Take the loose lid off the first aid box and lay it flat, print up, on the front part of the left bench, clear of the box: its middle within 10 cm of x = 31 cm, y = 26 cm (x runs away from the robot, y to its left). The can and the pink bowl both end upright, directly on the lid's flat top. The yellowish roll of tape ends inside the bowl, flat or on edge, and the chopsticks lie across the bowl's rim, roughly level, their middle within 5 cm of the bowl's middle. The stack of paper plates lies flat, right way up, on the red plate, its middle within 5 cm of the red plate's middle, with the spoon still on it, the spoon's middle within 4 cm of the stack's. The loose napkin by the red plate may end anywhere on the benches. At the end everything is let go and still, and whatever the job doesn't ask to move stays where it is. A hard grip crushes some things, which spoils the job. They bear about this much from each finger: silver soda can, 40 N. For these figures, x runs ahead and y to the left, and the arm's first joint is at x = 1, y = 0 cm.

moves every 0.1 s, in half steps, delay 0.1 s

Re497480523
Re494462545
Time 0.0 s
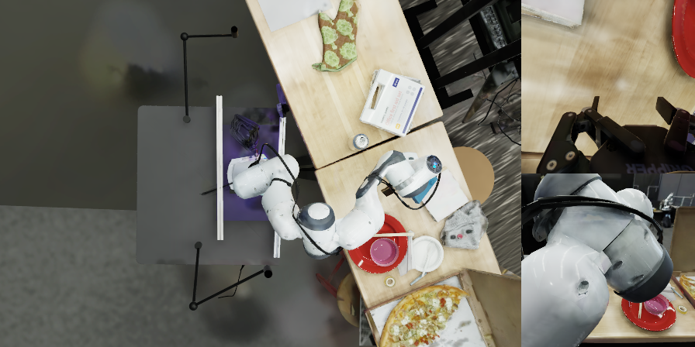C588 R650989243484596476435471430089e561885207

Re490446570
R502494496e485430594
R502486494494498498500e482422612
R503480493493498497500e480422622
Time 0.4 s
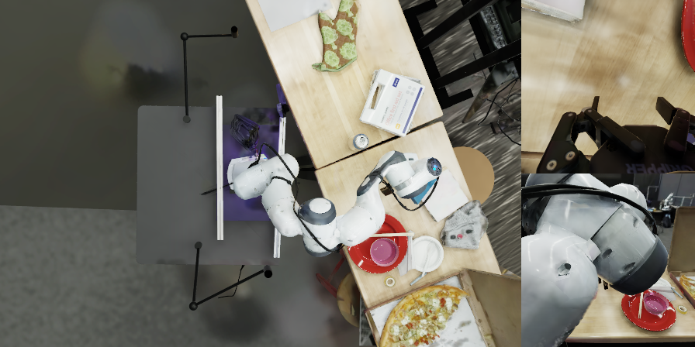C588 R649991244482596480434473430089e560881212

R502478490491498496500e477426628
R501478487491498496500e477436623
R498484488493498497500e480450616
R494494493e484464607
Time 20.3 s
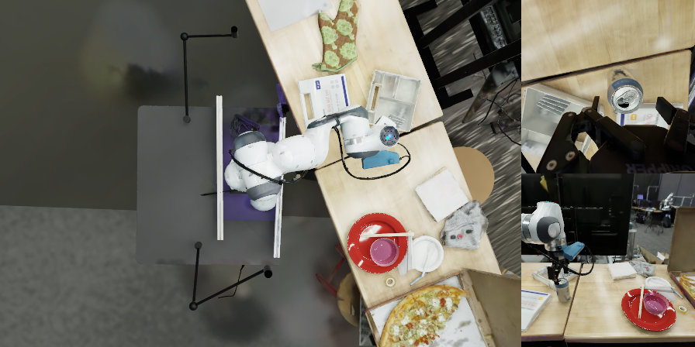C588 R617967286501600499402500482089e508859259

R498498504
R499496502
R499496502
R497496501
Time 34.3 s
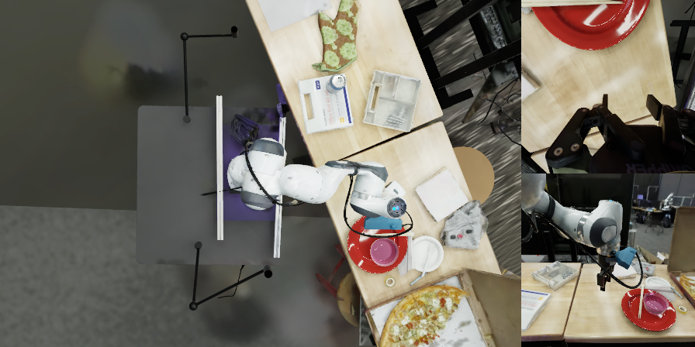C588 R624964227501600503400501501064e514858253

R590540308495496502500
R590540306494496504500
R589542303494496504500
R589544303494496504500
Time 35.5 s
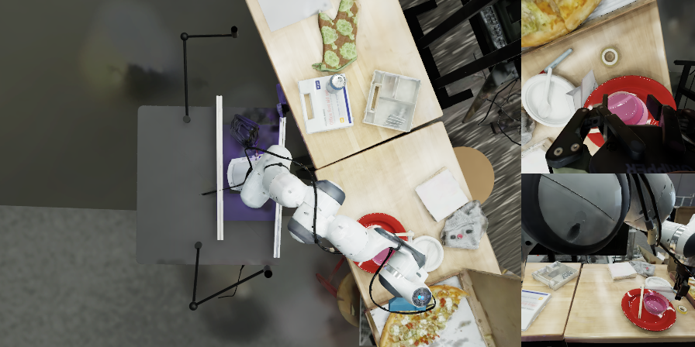C588 R649971150502600499400502497064e557873223

R545538426
R533534453
R524530469
R516528479
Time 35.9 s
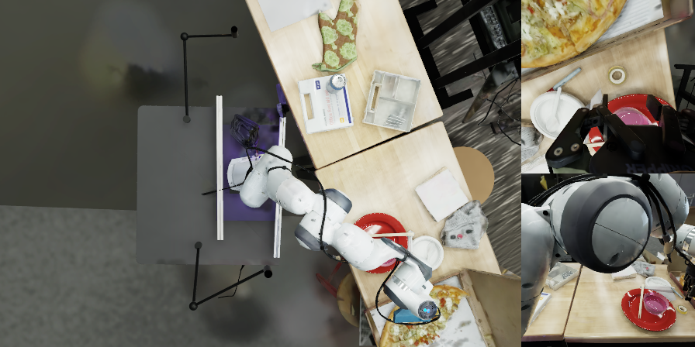C588 R654973141501600500400501497064e564880217

R512528483
R509528484
R508530486
R508528486
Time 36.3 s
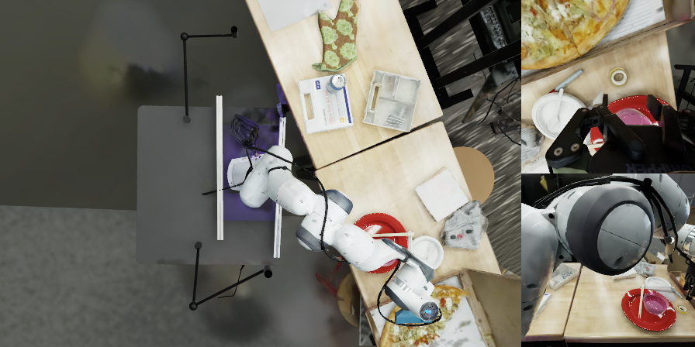C588 R655973140501600500400501497064e565881216

R507522490
R506512496
hold
R501494503
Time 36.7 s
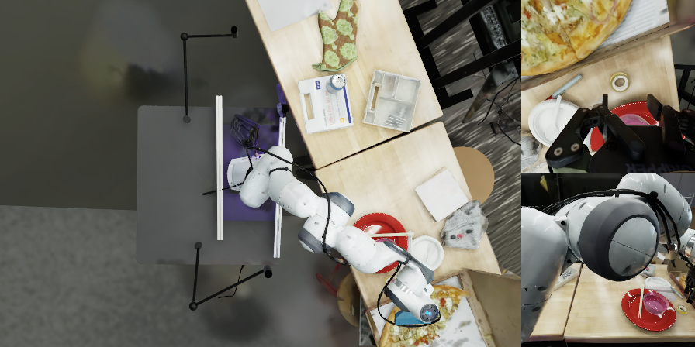C588 R655977138500600501400500497064e567884214

R498492504
R497494503
R496496505
R496498505
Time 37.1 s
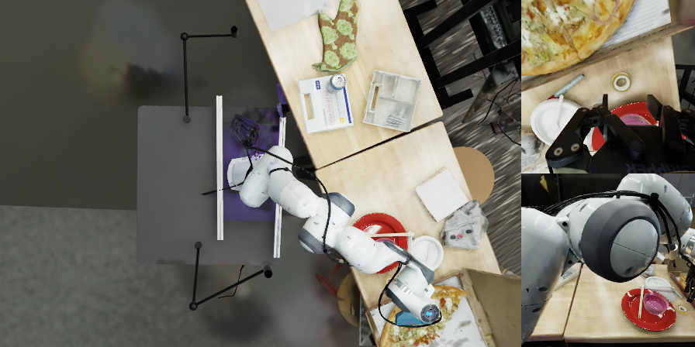C588 R656976138500600501400500497064e567885214

R496498505
R494498504
R494498504
R494498504
R494498504
R494500504
R495502502
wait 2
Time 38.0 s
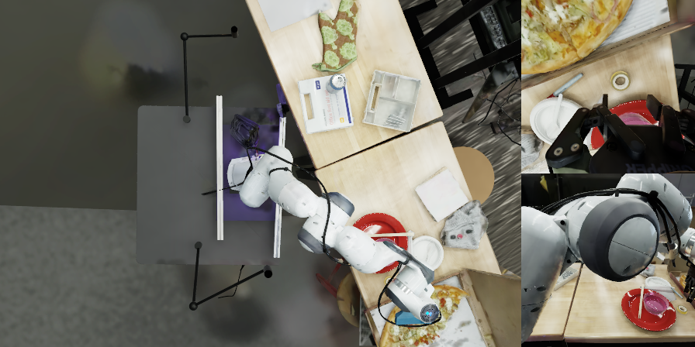C588 R655976139500600501400500497064e566884214

hold
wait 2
R503514497
R502530496
R502554494
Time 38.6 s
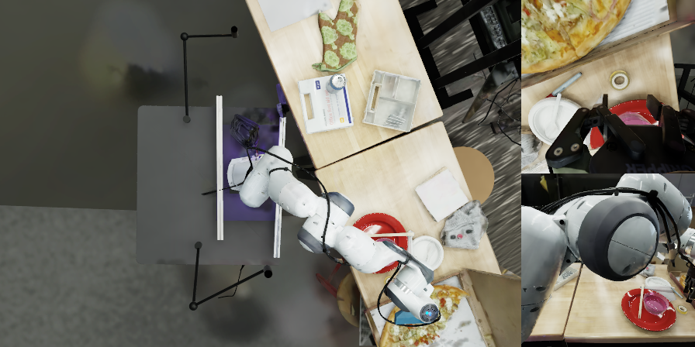C588 R655977139499600501400499497064e566884214

R505572493
R508584491
R510590491
R511586490
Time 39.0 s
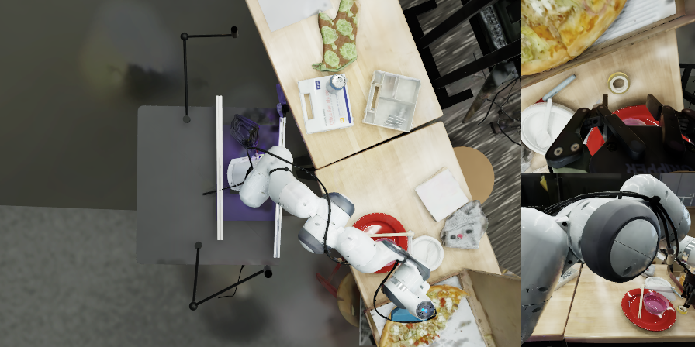C588 R654985140499600501400499497064e567885214

R513580490
R514562488
R514548488
R516530489
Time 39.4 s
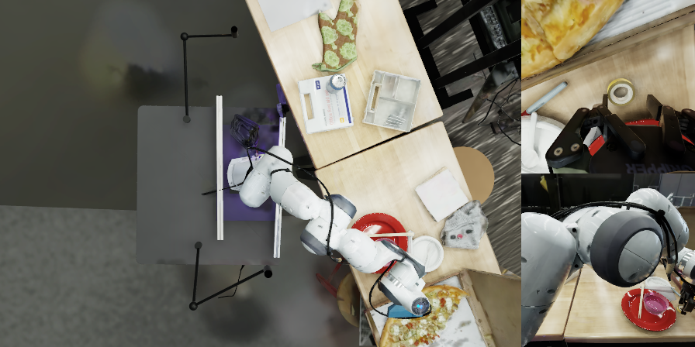C588 R653995140498600501400498497064e569888212

R515518491
R515512491
R515510491
R513510490
R513510490
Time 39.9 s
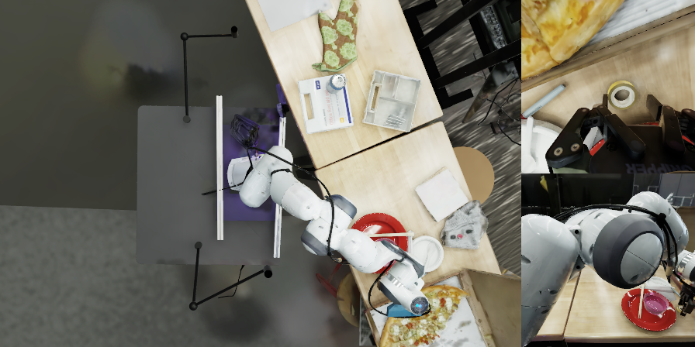C588 R654997140499600501400499497064e570889212

R512510492
R509510493
R509506495
R506502496
